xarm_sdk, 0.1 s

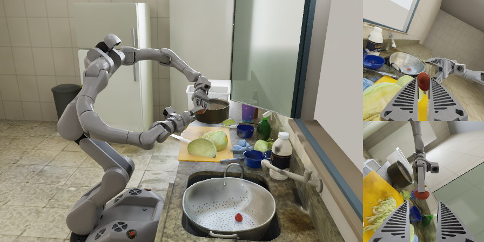R 513 -142 370, 47 88 -2, 48 -24 84, 69. L 526 -77 372, 4 -98 -22, -88 -14 45, 27. Camera 604 -1763 920, -10 93 -34, 99 11 0
right.set_servo_cartesian([512.6, -141.7, 370.1, 91.3, -32.6, 151.0])
right.set_gripper_position(487)
left.set_servo_cartesian([525.9, -77.1, 371.7, 115.6, -59.8, -20.1])
left.set_gripper_position(189)

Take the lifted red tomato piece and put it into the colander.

right.set_servo_cartesian([519.6, -126.7, 370.8, 91.3, -32.3, 151.3])
right.set_gripper_position(493)
left.set_servo_cartesian([529.5, -87.0, 372.2, 113.7, -60.1, -18.6])
left.set_gripper_position(192)
